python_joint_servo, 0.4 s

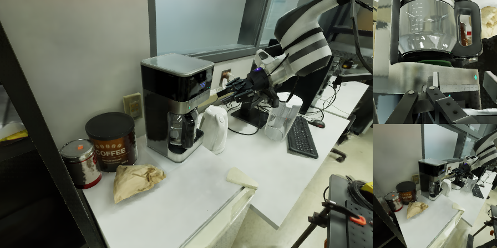R joints -9 11 -7 -124 87 134 -120, 654 -45 389, 64 57 -52, -66 75 2, 60. Camera 419 514 658, 46 -69 -55, -80 -59 7
arm.servo_j([-0.148, 0.194, -0.127, -2.160, 1.515, 2.332, -2.102])
arm.gripper.move(0.060)

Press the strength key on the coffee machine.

arm.servo_j([-0.184, 0.013, -0.159, -2.344, 1.485, 2.277, -2.161])
arm.gripper.move(0.088)
